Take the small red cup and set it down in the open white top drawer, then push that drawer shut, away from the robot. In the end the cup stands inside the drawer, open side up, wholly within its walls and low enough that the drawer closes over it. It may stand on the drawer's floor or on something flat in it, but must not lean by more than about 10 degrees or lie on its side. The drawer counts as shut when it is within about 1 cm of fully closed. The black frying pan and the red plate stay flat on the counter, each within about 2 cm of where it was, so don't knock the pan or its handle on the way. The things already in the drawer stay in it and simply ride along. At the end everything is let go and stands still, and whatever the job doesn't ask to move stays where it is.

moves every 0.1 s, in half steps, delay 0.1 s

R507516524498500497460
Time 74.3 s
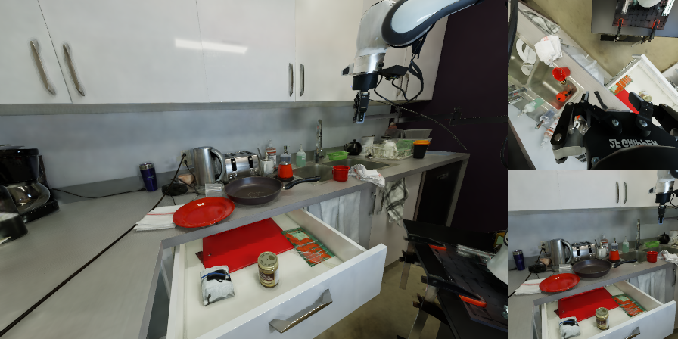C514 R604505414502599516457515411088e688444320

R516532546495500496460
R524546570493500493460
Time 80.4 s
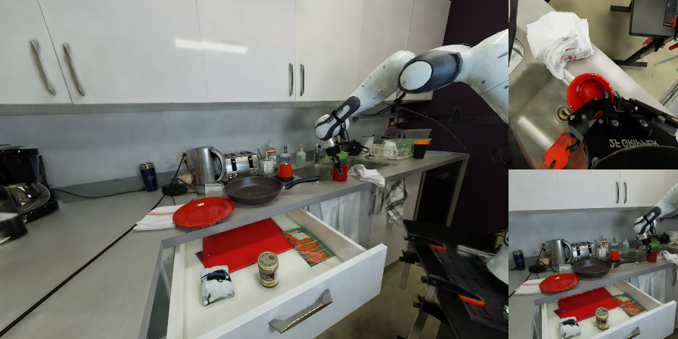C514 R625577478531594485457500410011e637469381

R499484491500500500490
R495470489500500500490
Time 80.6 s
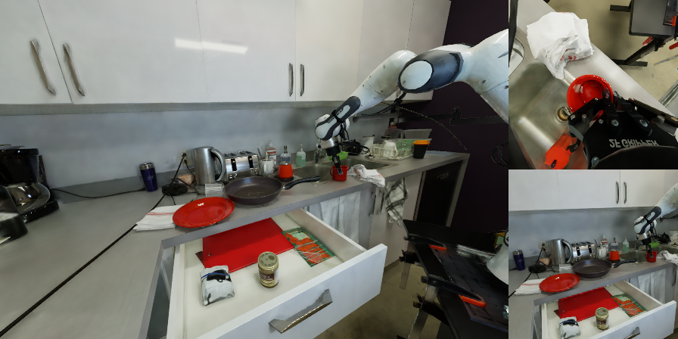C514 R625576478531594485456500410010e637469381

R486440488500500500490
R479412485
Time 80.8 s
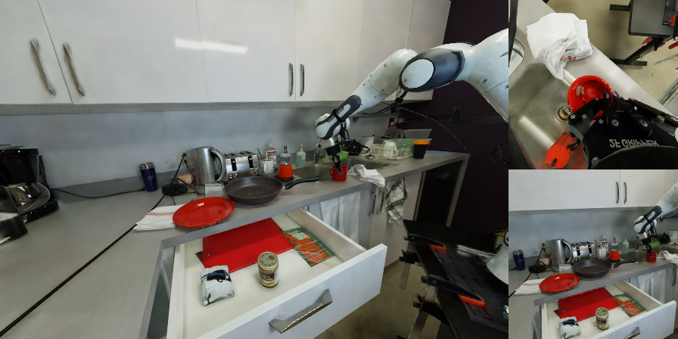C514 R624574478530594485456500410008e637468380

R474388481499500498492
R471370483498498497492
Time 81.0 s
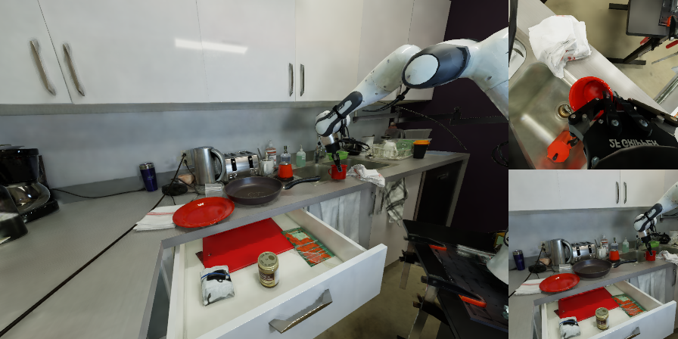C514 R622570477529595485456499410008e638466379

R470364485500498496492
R472364489500498493492
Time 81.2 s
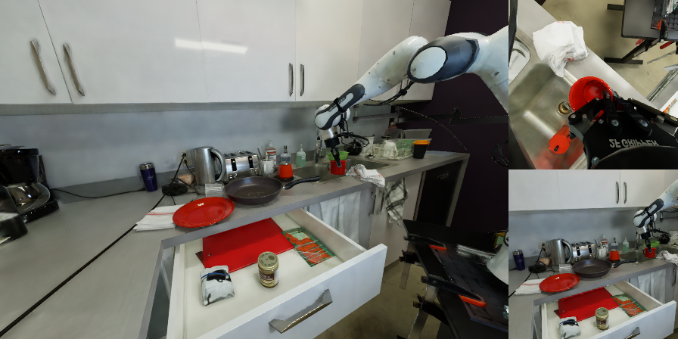C514 R620562475527595485456498410008e639464377

R482402494500498493492
R493440500499498491492
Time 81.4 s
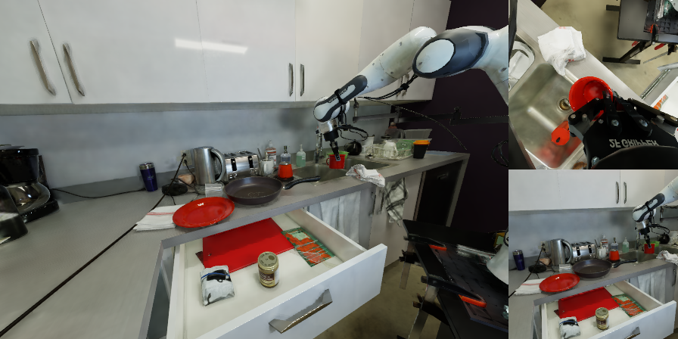C514 R617553474527595485456498410008e640462374

R503472505499498491492
R509488506498500489492
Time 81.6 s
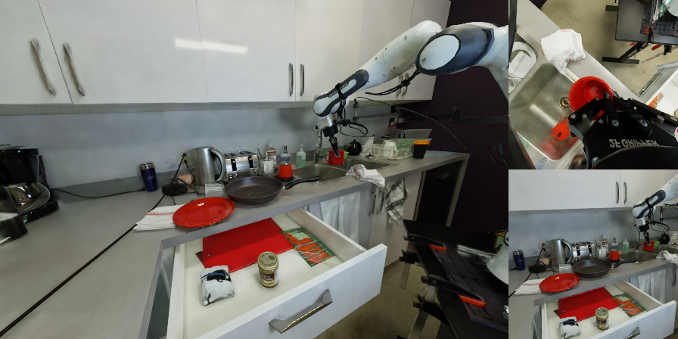C514 R616548473526595485456498410008e640461373

R510492508501500490492
R508492509501498490492
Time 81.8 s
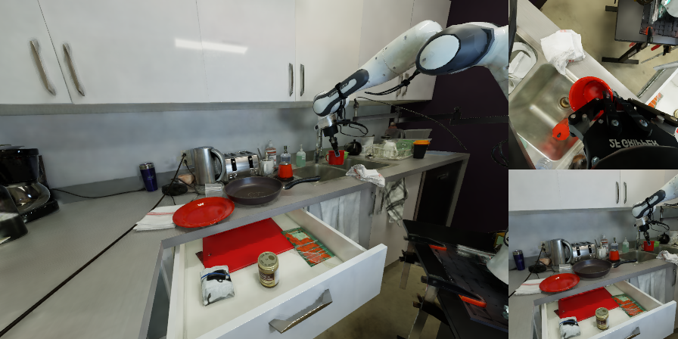C514 R616548473527595485456498410008e640461373

R503492510500498493492
R501494509500498493492
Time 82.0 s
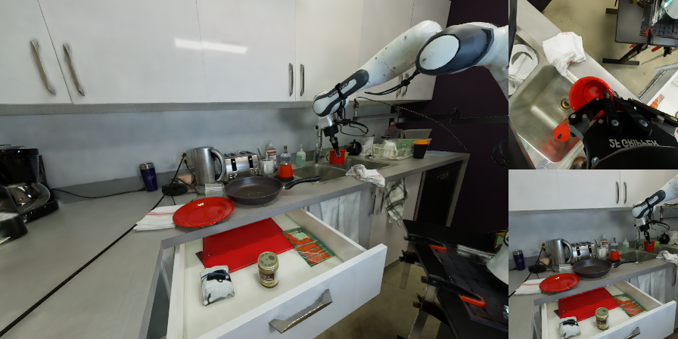C514 R617548473528595485456499410008e640461374

R500496507
R499498505
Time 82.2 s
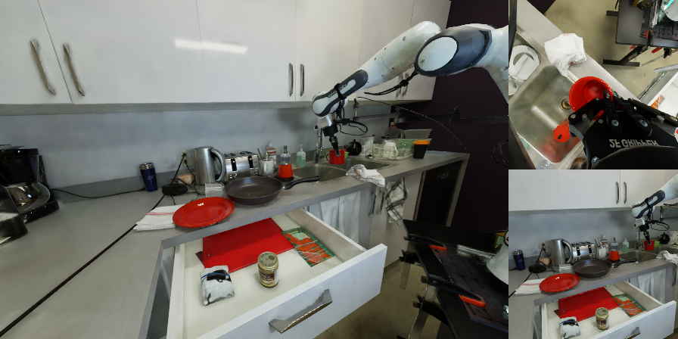C514 R617547473530594485456499410008e640462374

hold
hold
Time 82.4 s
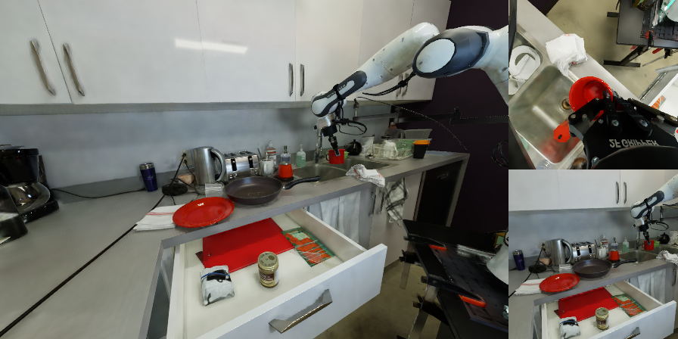C514 R616547474531594485457500410008e639462374

hold
hold
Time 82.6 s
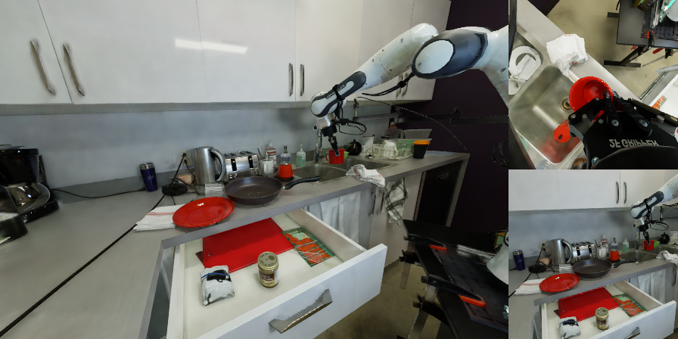C514 R617547474531594485457500410008e639463375

hold
hold
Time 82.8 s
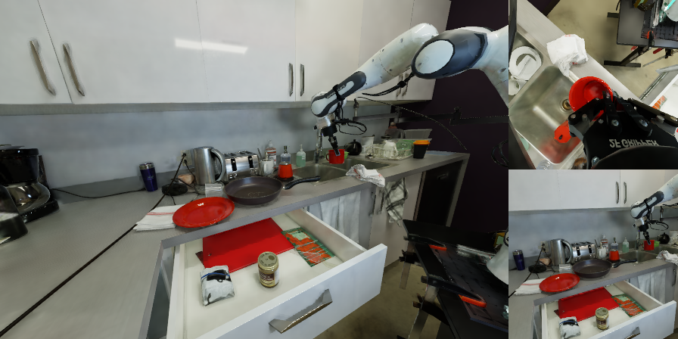C514 R617547474532594485457500410008e639463375

hold
R486500478
R472498458499502503492
R458498434501504502492
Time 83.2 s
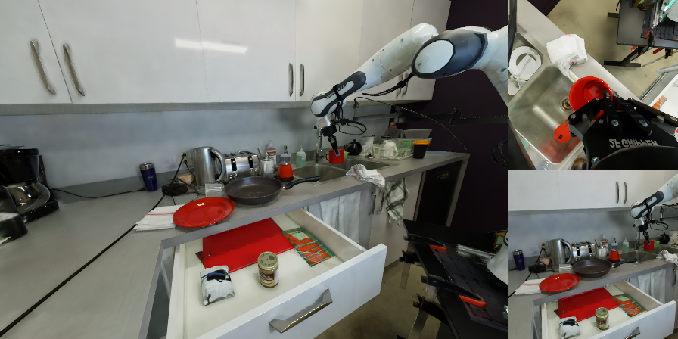C514 R616547474532594485457500410008e639462374

R449496416501506502492
R450494406501506502492
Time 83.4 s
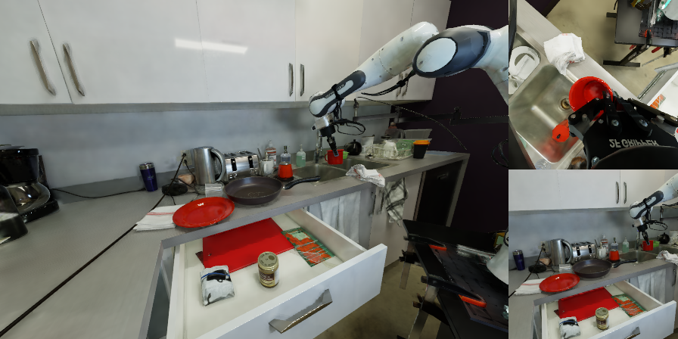C514 R612547471532594485456501410008e638462373

R452492403502508503492
R454492402502508503492
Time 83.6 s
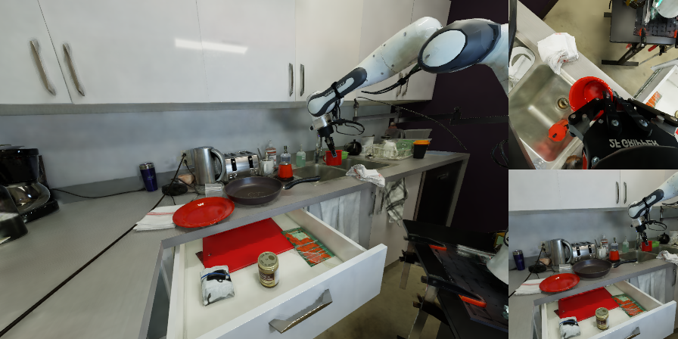C514 R608547465532593485454501411008e637460370

R458494404502508503492
R456494405502508503492
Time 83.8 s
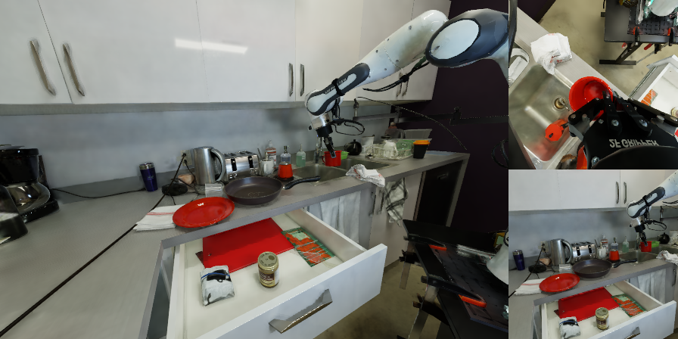C514 R602546457532594484452501412008e638457366

R455496403504508502492
R455496408504508502492
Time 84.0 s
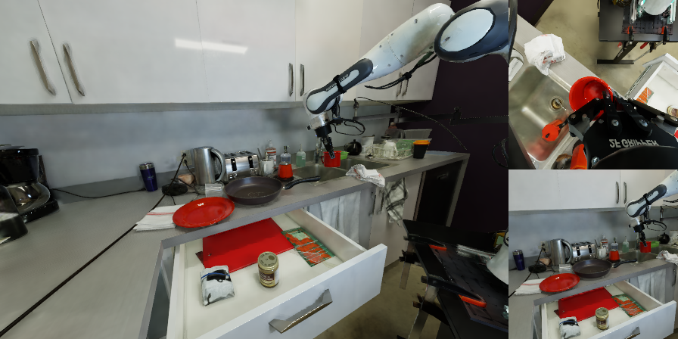C514 R600546453531594484451502413008e638456364

R454496406504508502492
R454496406504510502492
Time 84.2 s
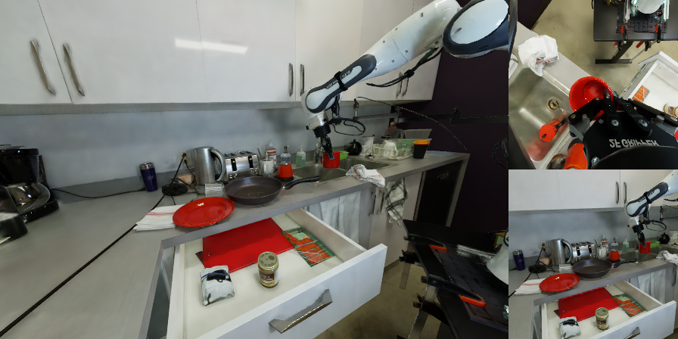C514 R595546447531594484449502414008e639455361

R456496409504510502492
R455496408504510502492
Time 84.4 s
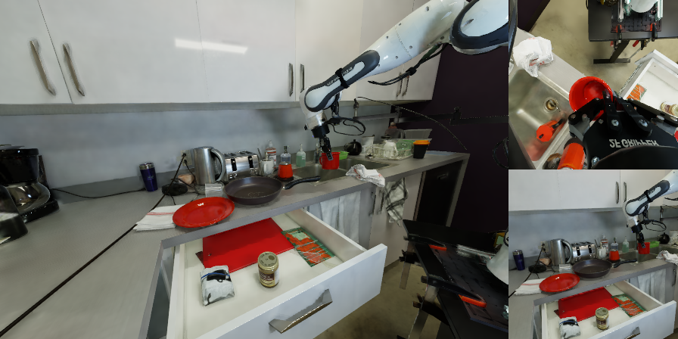C514 R591545441532593484447503415008e639453359

R454496406504510502492
R455496408505510504492
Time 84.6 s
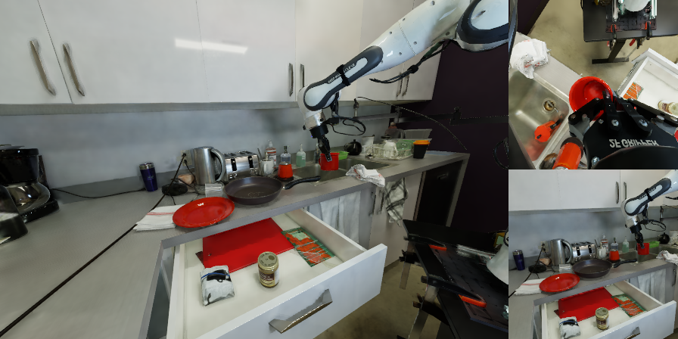C514 R587545436532593484445504417008e640452357

R453498407503512505492
R452500405503512505492
